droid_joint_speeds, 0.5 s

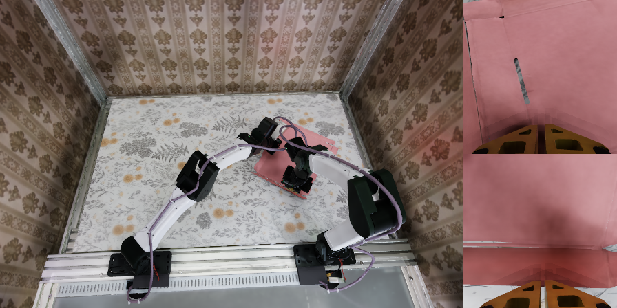R joints 16 88 49 -49 -2 48, 236 -231 39, 1 4 -100, -53 -85 -4, 0. L joints -47 158 133 -16 2 0, 470 -205 14, 48 -57 -66, -75 -66 2, 0. Camera -146 25 935, 52 -3 -86, -5 -100 1

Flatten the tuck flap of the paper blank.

[0.04, 0.05, -0.04, 0.07, 0.02, 0.03, 1.00, 0.00, 0.00, 0.00, -0.01, 0.00, 0.00, 1.00]
